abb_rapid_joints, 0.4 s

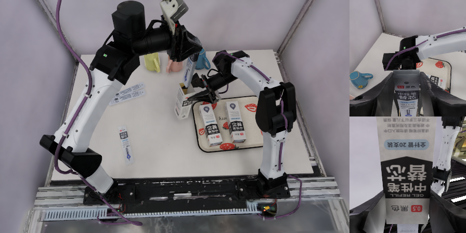R joints 17 123 103 -73 -67 87, 334 -18 227, -31 87 -38, -94 -33 0, 54. L joints -33 96 117 -28 36 5, 337 -28 477, 34 -93 -10, -94 -34 0, 34. Camera -115 39 907, 46 0 -89, -3 -100 -1
T_ROB_R: MoveAbsJ [17.1,122.6,103.5,-73.4,-67.3,86.9], vmax, fine, tool0;
T_ROB_R: g_MoveTo 54.2;
T_ROB_L: MoveAbsJ [-33.0,96.4,117.4,-28.0,36.4,4.6], vmax, fine, tool0;
T_ROB_L: g_MoveTo 33.8;

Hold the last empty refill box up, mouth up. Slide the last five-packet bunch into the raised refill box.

T_ROB_R: g_MoveTo 43.7;
T_ROB_L: MoveAbsJ [-32.9,95.2,112.2,-24.2,36.8,4.6], vmax, fine, tool0;
T_ROB_L: g_MoveTo 23.6;
